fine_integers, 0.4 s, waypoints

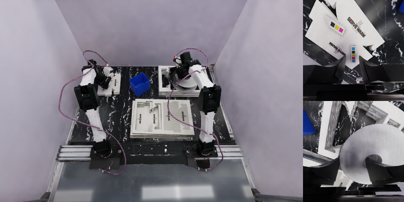R 503 -187 137, 45 20 -87, 40 -92 0, 88. L 498 388 59, 35 -27 -90, -64 -77 -1, 47. Camera -191 35 956, 52 -2 -85, 0 -100 2
50348,-18657,13680,-28754,-6007,-7573,8780,49752,38784,5938,27512,-10001,6525,4696

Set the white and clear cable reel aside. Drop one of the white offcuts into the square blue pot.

50197,-18576,14201,-28716,-5870,-7857,8780,49256,38748,4462,27512,-9918,6053,4646
